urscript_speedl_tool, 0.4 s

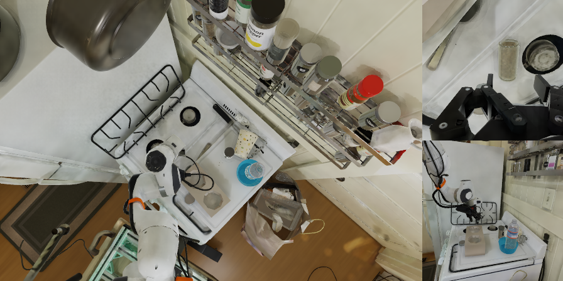R -180 1301 163, 1 97 23, -100 1 0, 61. Camera 1422, 0 99 16, 100 0 0

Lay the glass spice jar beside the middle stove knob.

speedl(in_tool([-0.009, 0.015, 0.110, 0.25, 0.21, -0.11]), a=5)
rq_move(79)
